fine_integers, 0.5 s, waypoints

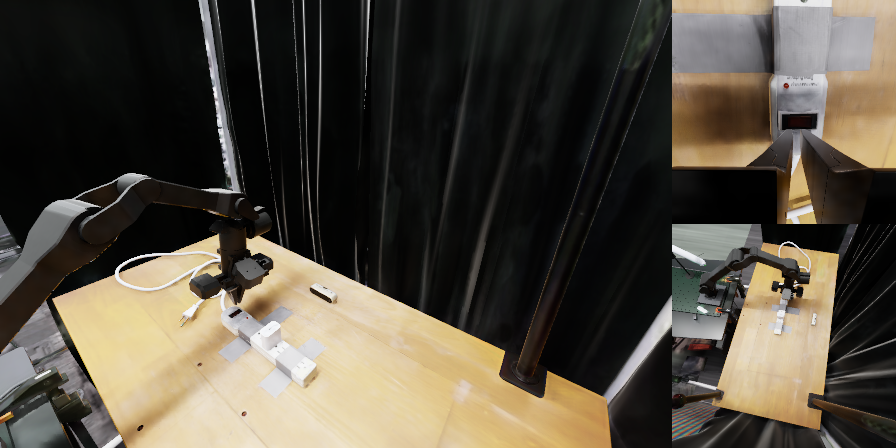R 446 92 71, -11 -1 -99, -99 1 11, 5. Camera 173 -413 524, 72 54 -43, 60 -80 1
44628,9211,7117,21529,-21733,-1103,538

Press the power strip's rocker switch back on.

41956,9297,12659,21517,-21775,-1080,4769
